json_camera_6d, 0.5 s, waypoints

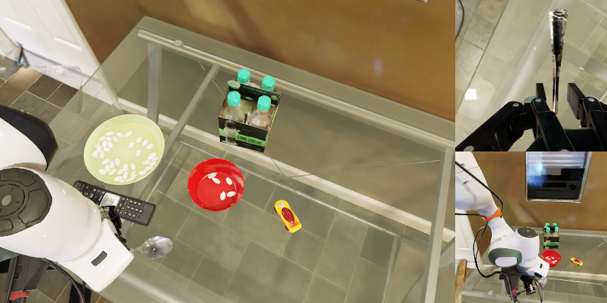R -221 199 595, -3 44 90, -7 -89 44, 30. Camera 633, 0 -45 -89
{"arm": {"position": [-0.221, 0.199, 0.595], "rotation": [-0.997, 0.050, -0.053, -0.069, -0.895, 0.441], "gripper": 0.030}}

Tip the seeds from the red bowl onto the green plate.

{"arm": {"position": [-0.219, 0.193, 0.584], "rotation": [-0.998, 0.057, -0.041, -0.069, -0.894, 0.443], "gripper": 0.030}}
